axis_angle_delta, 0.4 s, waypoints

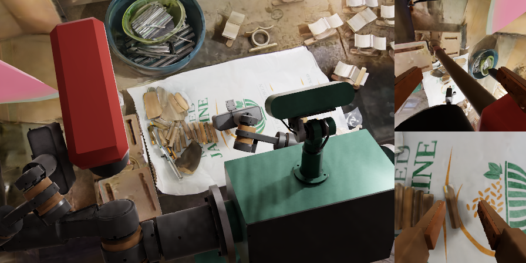R 409 35 76, 42 2 -91, 3 -100 -1, 30. L 258 499 496, 48 -5 -88, 88 5 48, 72. Camera -146 279 1524, 34 -8 -94, -23 -97 0

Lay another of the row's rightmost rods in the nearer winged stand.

right position: -0.5 1.3 -4.7; rotation: -0.02 0.01 1.00 12.1; gripper: 2.9
left position: 0.0 0.0 0.0; rotation: 0.97 -0.20 -0.14 0.1
